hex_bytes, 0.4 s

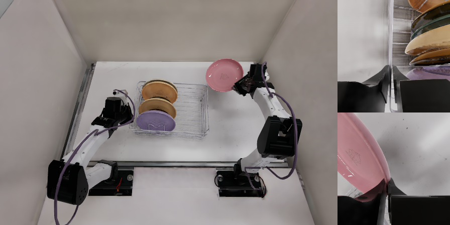R 346 772 597, 4 74 67, 61 52 -60, 4. L -194 829 453, 22 70 68, 96 -28 -3, 5. Camera 940, 0 87 50, 100 0 0

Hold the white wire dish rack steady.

8E09F49EB762770A42FFF7F480480581B80F7F5FFF
